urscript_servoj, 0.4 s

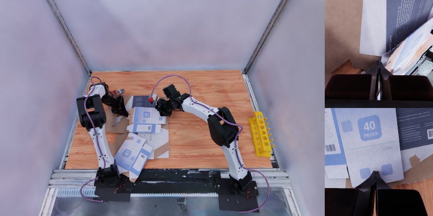R joints 40 131 103 -28 -25 -32, 380 91 41, 10 66 -75, 99 -16 -1, 0. L joints 16 133 99 -66 40 18, 383 306 18, 5 -66 -75, 0 -75 66, 0. Camera -146 34 953, 53 5 -85, 6 -100 -2
servoj([0.7066, 2.2780, 1.8010, -0.4904, -0.4423, -0.5554]) # right
rq_move(255) # right
servoj([0.2711, 2.3130, 1.7243, -1.1462, 0.6994, 0.3111]) # left
rq_move(255) # left

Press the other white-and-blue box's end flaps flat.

servoj([0.7066, 2.2785, 1.8019, -0.4902, -0.4423, -0.5554]) # right
servoj([0.3095, 2.3621, 1.9325, -1.4120, 0.7490, 0.3723]) # left
